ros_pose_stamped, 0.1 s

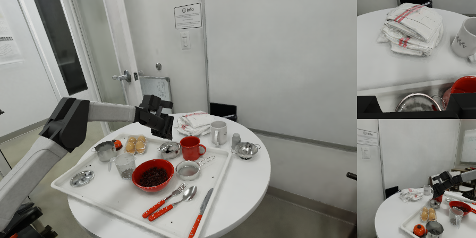R 660 -12 93, 76 -1 -65, -2 -100 -1, 32. Camera 46 -511 560, 74 51 -43, 52 -85 -12
pose: {position: {x: 0.6605, y: -0.0125, z: 0.0927}, orientation: {x: 0.909, y: -0.010, z: 0.416, w: 0.001}}
gripper: {position: 0.0323}

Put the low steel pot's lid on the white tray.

pose: {position: {x: 0.6520, y: -0.0176, z: 0.0660}, orientation: {x: 0.922, y: -0.015, z: 0.388, w: 0.002}}
gripper: {position: 0.0319}
